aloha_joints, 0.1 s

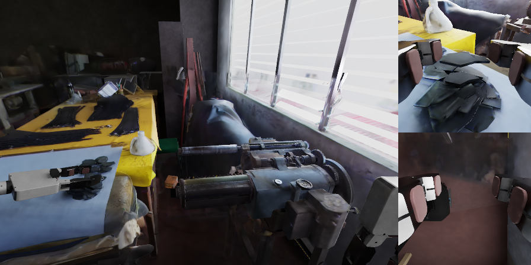R joints 3 34 27 -102 99 119 49, 363 -446 77, 0 0 -100, -5 -100 0, 101. L joints -130 -67 67 -69 -68 82 64, 807 504 74, 73 -62 -31, -66 -75 -6, 83. Torso joints 178. Base. Head 0 23. Camera 49 0 599, 92 0 -38, 0 -100 -1
[-2.262, -1.169, 1.170, -1.202, -1.186, 1.426, 1.109, 0.82, 0.060, 0.585, 0.476, -1.785, 1.734, 2.071, 0.863, 1.00, 0.178, 0.000, 0.000, 0.000, 0.000, 0.395]

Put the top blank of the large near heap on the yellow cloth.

[-2.262, -1.170, 1.170, -1.202, -1.186, 1.426, 1.109, 0.81, 0.060, 0.585, 0.476, -1.785, 1.734, 2.071, 0.863, 1.00, 0.178, 0.007, -0.005, 0.000, 0.000, 0.395]
